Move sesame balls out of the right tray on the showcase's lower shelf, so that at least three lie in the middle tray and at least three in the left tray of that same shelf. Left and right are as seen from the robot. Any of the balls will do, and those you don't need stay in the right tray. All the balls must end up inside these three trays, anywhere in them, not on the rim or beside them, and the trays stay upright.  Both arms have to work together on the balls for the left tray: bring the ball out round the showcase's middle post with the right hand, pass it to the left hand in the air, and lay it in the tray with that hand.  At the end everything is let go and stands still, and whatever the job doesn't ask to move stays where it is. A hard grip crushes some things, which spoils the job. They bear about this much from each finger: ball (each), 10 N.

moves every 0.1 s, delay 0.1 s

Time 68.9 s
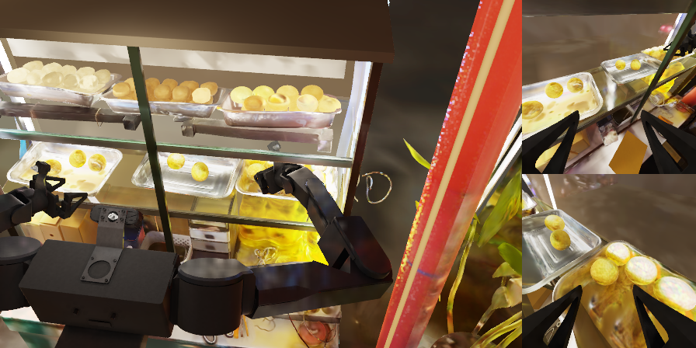C543 R504748513454553571584500555068e557718409 L375730482557535574579500439089e287688408

R478507519498499499491
R483506515499499500495
R489504513
R491503510
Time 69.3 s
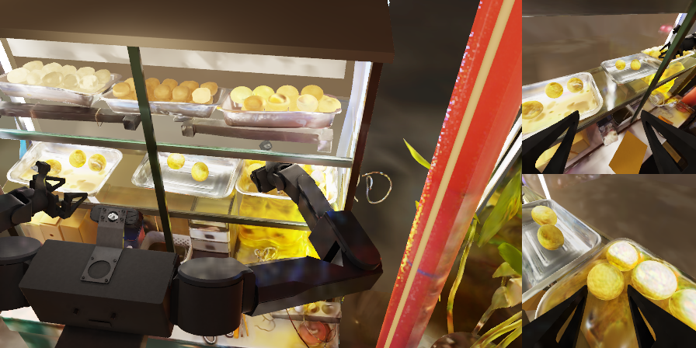C543 R499752518454555570583500555058e554720415 L375730482557535574579500439089e287688408

R491502509
R491500508
R491500507
R492499505
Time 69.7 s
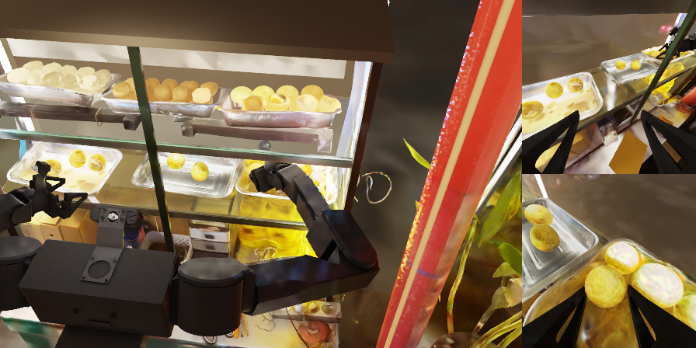C543 R498754520455555570584500555058e553721417 L375730482557535574579500439089e287688408

R492498503
R493498503500498501494
R493497503500498500494
R494497503
